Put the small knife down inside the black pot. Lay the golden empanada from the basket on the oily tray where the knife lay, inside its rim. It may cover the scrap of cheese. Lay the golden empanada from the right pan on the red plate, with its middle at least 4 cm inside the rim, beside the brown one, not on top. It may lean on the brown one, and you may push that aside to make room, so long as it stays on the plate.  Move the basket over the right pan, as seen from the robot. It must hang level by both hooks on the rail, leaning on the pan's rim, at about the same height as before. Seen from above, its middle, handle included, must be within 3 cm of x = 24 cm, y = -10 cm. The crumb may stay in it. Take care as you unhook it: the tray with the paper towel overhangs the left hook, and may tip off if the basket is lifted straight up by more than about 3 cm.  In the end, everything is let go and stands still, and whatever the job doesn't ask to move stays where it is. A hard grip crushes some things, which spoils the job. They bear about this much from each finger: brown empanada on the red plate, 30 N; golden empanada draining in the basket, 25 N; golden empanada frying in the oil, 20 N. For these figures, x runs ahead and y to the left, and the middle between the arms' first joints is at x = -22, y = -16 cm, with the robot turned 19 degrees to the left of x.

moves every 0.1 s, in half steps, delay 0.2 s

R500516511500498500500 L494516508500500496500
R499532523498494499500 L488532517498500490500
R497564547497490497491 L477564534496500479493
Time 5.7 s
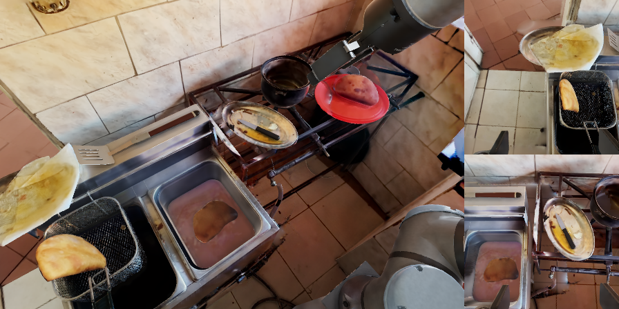C556 R542573342471587539581501558088 L398573244473588540581499559088

R495592567495486496491 L468592549494500469493
R495624592494480493482 L455626568492500457486
R494650611494476493482 L447650582491500450486
R494668624493472491482 L441670590491500444485
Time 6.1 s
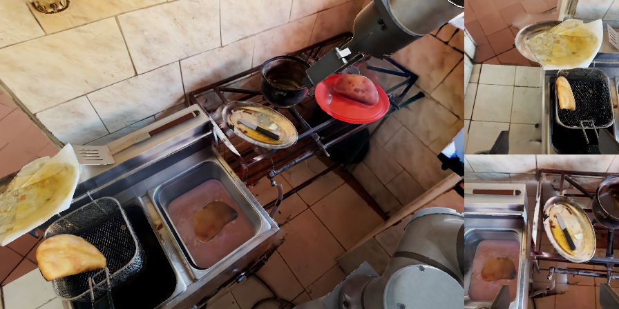C556 R542580346471588537579501561084 L395579248479590539580493559085

R496680631493470491483 L438680598490502441487
R496686635493470491482 L437686601489502439484
R496688635491470492483 L436688603489502439487
R496690635491470492481 L441690601487500434482
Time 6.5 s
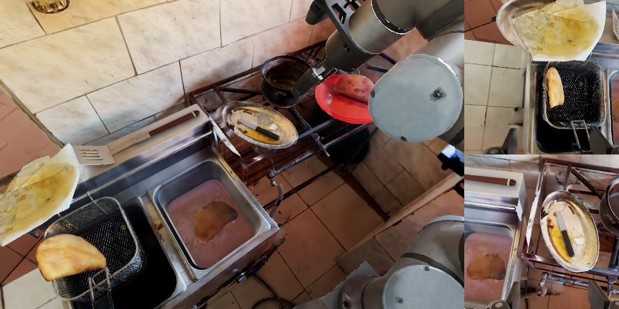C556 R541599361471590531572499569066 L388599258500594535577478559072

R494692635491468492482 L446690601487500429484
R491690627492470492483 L462680593490500443489
R487688621492472492484 L474672585493500460491
R481680601496480494492 L495650567495500476500
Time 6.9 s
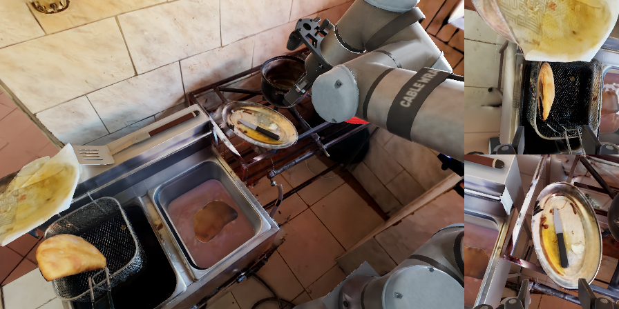C556 R540622377471593524563500578048 L381621270526592531569461560057

R474674585497486497493 L511630555498500488500
R470656563499492497500 L519600541
R469638547 L522578529
R473608532 L518552519
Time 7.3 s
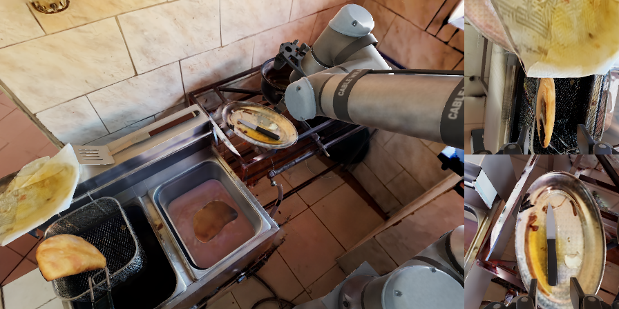C556 R538643390471594519555500584036 L379640279537588528564453561051

R476584520 L512532512
R484556511 L507518505
R489534506 L503510503
R494518504 L502504501
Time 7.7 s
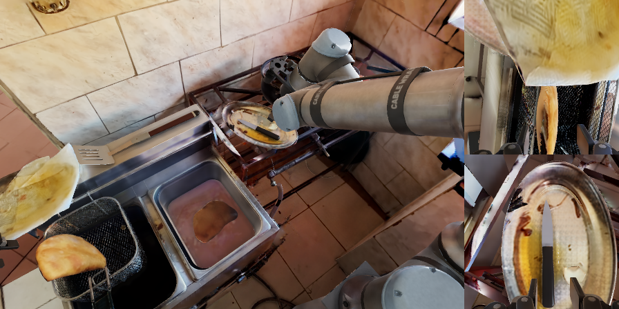C556 R534657394471594518554500584036 L381647281538588528563453561051

R497510503
R499504502
hold
hold
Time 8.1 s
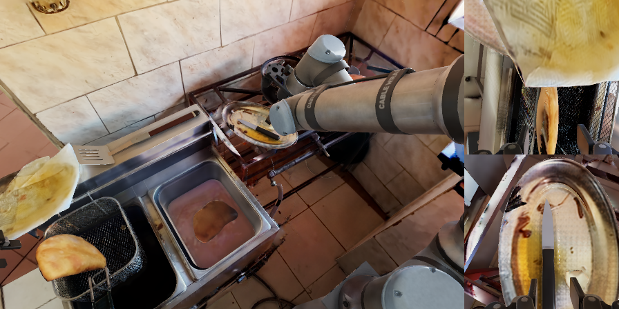C556 R533661395471594518554500584036 L382648282538588528563453561051

hold
R500496500
R500496500
hold
R500496500
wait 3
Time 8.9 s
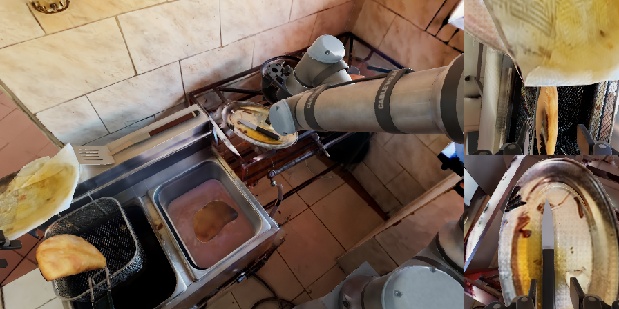C556 R533661395471594518554500584036 L382648282538588528563453561051

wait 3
R495518502 L508518506
R489534506 L517536512
R483556510 L525552517
R477572512 L532566522
R477574512 L535568524497500501500
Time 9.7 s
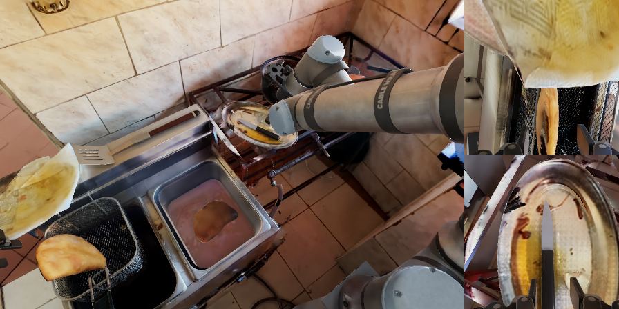C556 R533662396471594519554500584036 L382649282538588529564453561051

R478570510 L536566527
R481564509 L538554527491500507500
R481558509 L537544529486500513500
R483552508 L539532530481500520500
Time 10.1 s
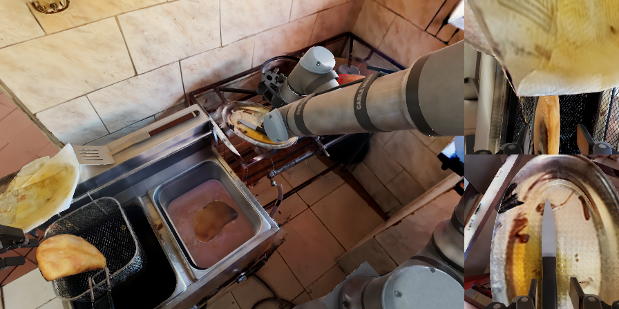C556 R530670397471594519554500584036 L386656285537588528564454562051

R485548509 L539522532477500523500
R489534506 L537524529480500522500
R492524503 L535526526482500516500
R495514502500500500464 L530534522488500512500
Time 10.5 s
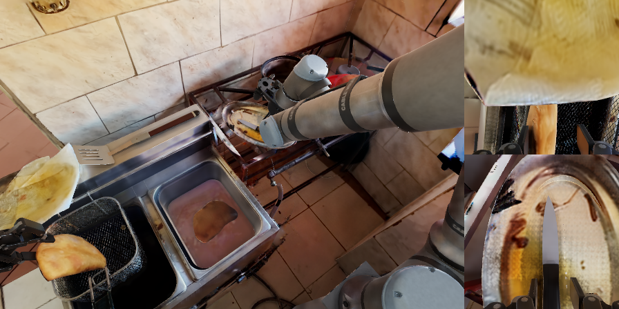C556 R528676398471594519554500584036 L390660289531593522567463564051

R497508501500500500464 L525542517491500507500
R497506501500500500464 L522546514493500506500
R498504499 L519548511
R498504499498500499480 L515538506497500503480
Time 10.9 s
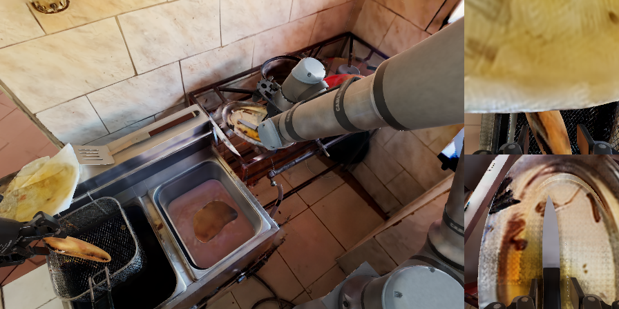C556 R528678398471594519554500584028 L393663292525595516569471566051

R501504498498500499482 L511526505497500501480
R501504498498500499482 L508516501498500499480
R501504498498500499482 L504510500
R501504498 L504508500500500500490
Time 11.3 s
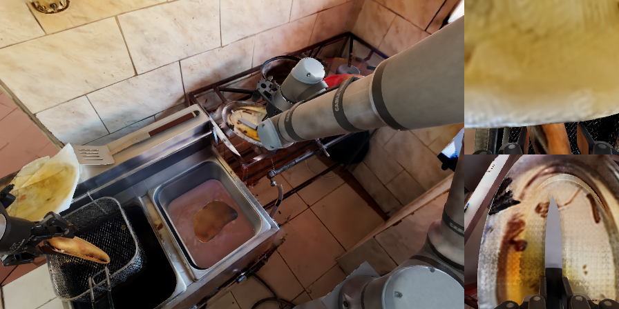C556 R527678399471594519554500584018 L395668293523596515569473567046

R502504496 L504508500
R502504496 L504506500
R502504496 L504506500
R502504496 L504504500
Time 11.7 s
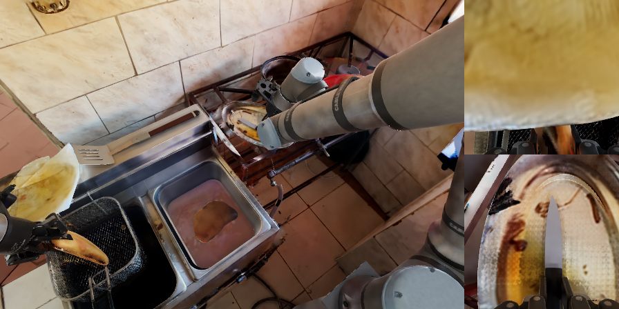C556 R527678399471594519554500584018 L395668293523596515569473567032

R502504496 L504504500
R502504496 L504504500
R502502496 L504504500
R502502496 L504504500
R502502496 L504504500
R502504496 L504504500
R502504496 L504504500
R502504496 L504504500
R502504496 L504504500
R502502496 L504504500
R502502496 L504504500
R502502496 L504504500
R502504496 L504504500
R502504496 L504504500
R502484496 L507494490
R502466496 L509486480
R503438499 L512476468
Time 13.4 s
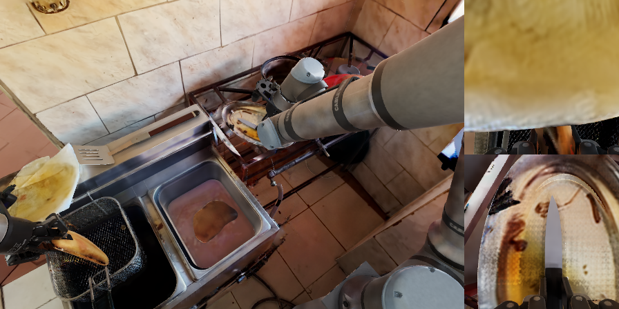C556 R527678399471594519554500584018 L395668293523596515569473567032

R503412503 L512468462
R507384509498502495490 L513454449
R510364513493504491490 L515442439
R515338522487506484490 L516420437
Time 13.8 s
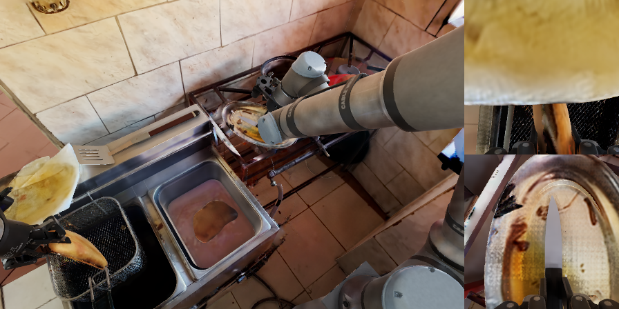C556 R527672398472594518554500584018 L396666290523596515569473567032

R519316526485508480490 L515402439
R533312549480510476490 L514376454
R546312570478512471490 L510356467
R567340603472514464490 L506350481
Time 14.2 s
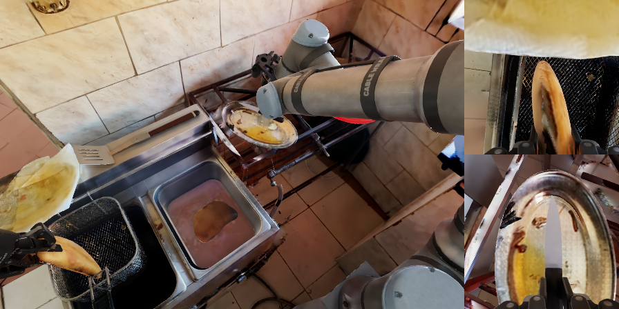C556 R529652402479597513556501583018 L398655282523596515569473567032

R583368630468518458490 L502348490
R595410648464518456490 L502366494
R602438657464518456490 L502380496
R598460651467516460490 L501408498
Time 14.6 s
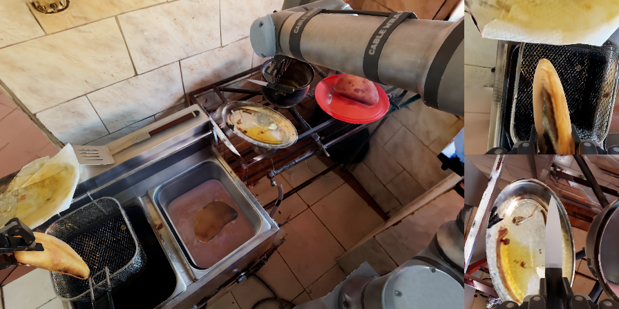C556 R535635413492600504561501580018 L398639280523596515569473567032

R593474643470516463490 L501428498
R580482622474514469490 L501454498
R569488604477512473490 L501472498
R554492578483508479490 L500486500
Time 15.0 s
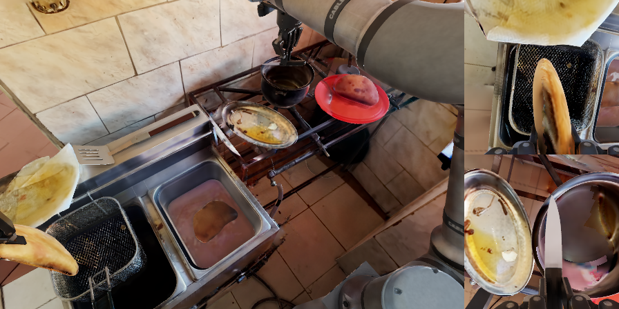C556 R546629432509599491566501575018 L398627280523596515569473567032

R543494558487506484490 L500494500
R528496536491504490490
R519498521494502493490
R510498511
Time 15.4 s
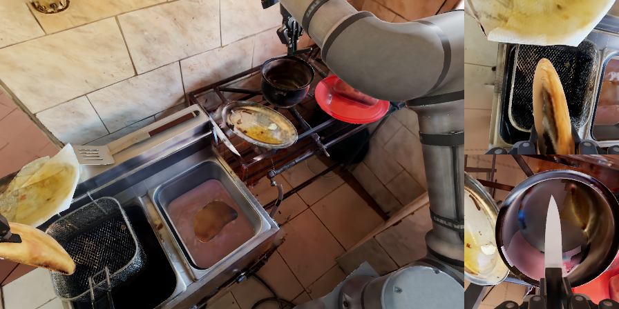C556 R553628443518597482569500572018 L398624279523596515569473567032

R507500505
R506500502
R504500500
hold
